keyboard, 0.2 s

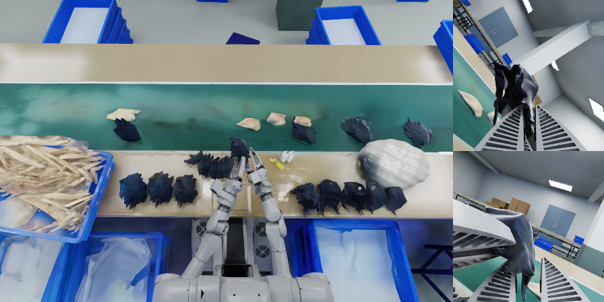R 115 1156 557, -32 2 95, 87 -38 31, 38. L 81 1124 502, 35 -10 93, 47 -84 -27, 15. Camera 1360, 1 90 44, 100 -1 0

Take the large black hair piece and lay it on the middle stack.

R> d3 s10 z2 L> x15
